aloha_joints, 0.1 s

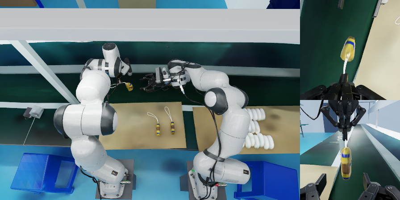R joints -13 46 36 -103 73 126 -138, 581 133 162, -7 97 -22, 100 7 -1, 71. L joints -24 8 22 -120 -3 127 72, 565 271 212, 0 -1 -100, -95 -31 1, 2. Camera -98 28 1248, 45 3 -89, 2 -100 -2
[-0.415, 0.133, 0.388, -2.092, -0.052, 2.213, 1.254, 0.03, -0.218, 0.808, 0.623, -1.791, 1.273, 2.200, -2.416, 0.80]

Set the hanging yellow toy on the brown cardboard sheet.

[-0.414, 0.139, 0.389, -2.087, -0.054, 2.212, 1.257, 0.00, -0.218, 0.808, 0.623, -1.791, 1.271, 2.200, -2.416, 0.80]
